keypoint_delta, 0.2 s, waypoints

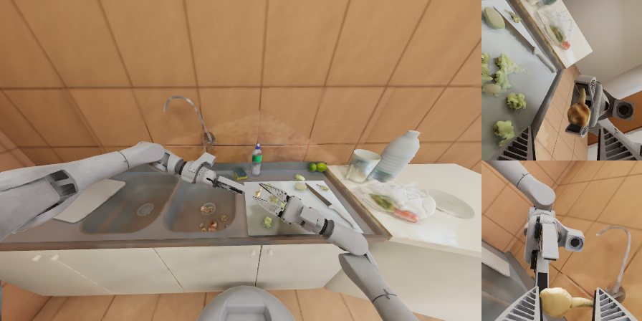R 72 400 386, -86 -21 46, 49 -56 67, 51. L -2 400 396, 93 32 -18, 17 -82 -55, 61. Base. Camera 611, 0 54 84, 100 0 0

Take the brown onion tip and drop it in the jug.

R542499500510494529517505518 L491498517515483495480542542 B499500500
